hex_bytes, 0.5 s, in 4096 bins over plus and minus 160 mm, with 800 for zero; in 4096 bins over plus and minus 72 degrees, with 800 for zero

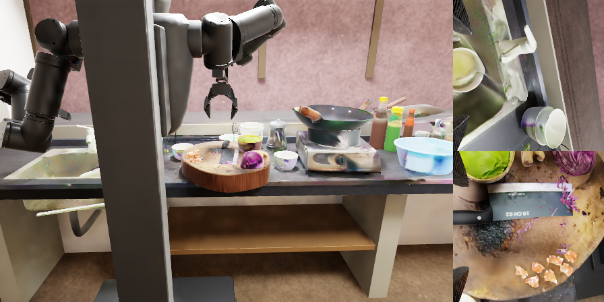R -28 305 1338, -5 98 -18, -99 -2 14, 92. L -711 288 1299, 27 58 77, 94 1 -34, 92. Camera 518, 0 32 95, 100 0 0

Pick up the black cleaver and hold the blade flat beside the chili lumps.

8E494585185086C70D000800800800800800800000
